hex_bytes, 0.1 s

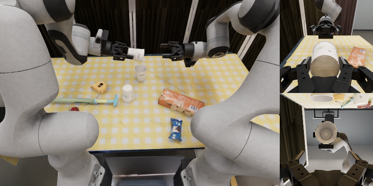R 116 524 742, -100 0 -2, 2 -1 -100, 85. L -52 537 741, 97 25 2, 2 -1 -100, 56. Camera 739, -1 76 65, 100 1 0

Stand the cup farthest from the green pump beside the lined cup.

80081086A80080080000081E81880C7F687180D56E
